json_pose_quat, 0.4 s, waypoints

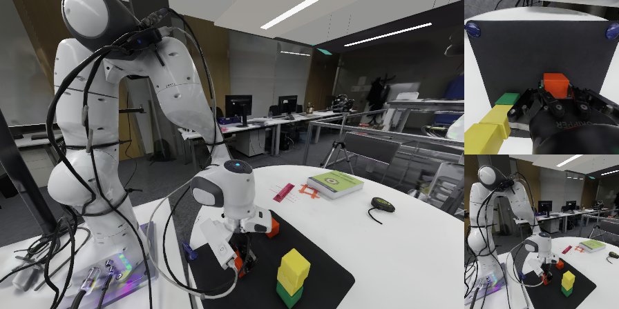R 332 -220 40, -1 -4 -100, -9 100 -4, 51. Camera 174 -492 540, 42 83 -37, 88 -46 -3
{"arm": {"position": [0.332, -0.220, 0.040], "rotation": [0.007, 0.043, -0.999, 0.019], "gripper": 0.051}}

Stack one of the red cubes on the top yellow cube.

{"arm": {"position": [0.352, -0.237, 0.189], "rotation": [-0.002, 0.038, -0.999, 0.000], "gripper": 0.010}}
